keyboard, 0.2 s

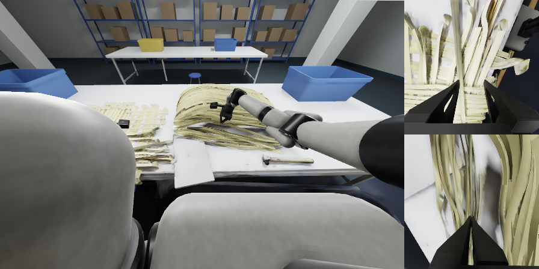R 131 467 578, -24 97 7, 26 0 97, 3. L -423 440 376, 17 98 5, 29 0 -96, 49. Base. Camera 586, 0 71 70, 100 0 0

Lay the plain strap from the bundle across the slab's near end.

R> s1 x3
